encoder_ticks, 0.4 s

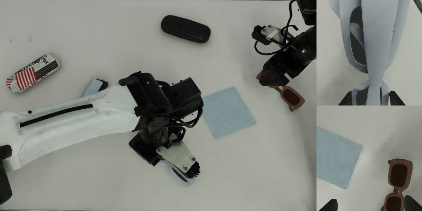R joints 9 114 93 -62 -15 -33, 395 -295 114, 8 27 -96, 69 -71 -14, 79. L joints -61 130 110 -67 6 70, 203 -7 75, -6 -10 -99, -74 67 -2, 46. Camera 2 -2 712, 45 0 -89, 0 -100 0
2152,3340,3104,1343,1882,1671,79,1351,3525,3299,1290,2121,2845,46

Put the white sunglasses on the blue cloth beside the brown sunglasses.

2183,3219,2925,1550,1669,1626,80,1445,3403,3092,1538,2322,2812,40
